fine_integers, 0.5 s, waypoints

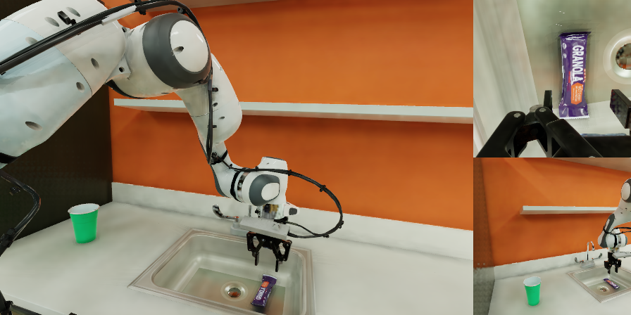R 575 -277 109, -3 -1 -100, 14 99 -1, 64. Camera -100 -353 560, 95 27 -16, 28 -96 4
57486,-27702,10931,-2242,-31032,130,6357

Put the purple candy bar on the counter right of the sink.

58203,-27544,1145,-2113,-31298,-134,6439
